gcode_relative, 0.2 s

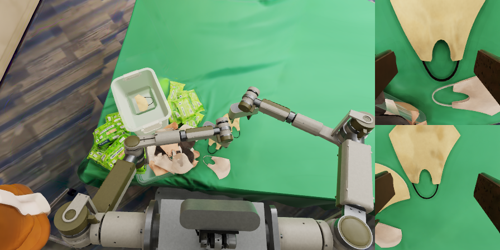R 528 -194 97, 0 -1 -100, 26 -96 1, 84. L 410 -61 50, -1 2 -100, -50 -86 -1, 83. Camera 43 57 1278, 35 2 -94, 3 -100 -1

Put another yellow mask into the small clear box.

T2 G91 G1 X1.4 Y3.0 Z-19.7 A0.1 B-0.1 C2.3 S83.7
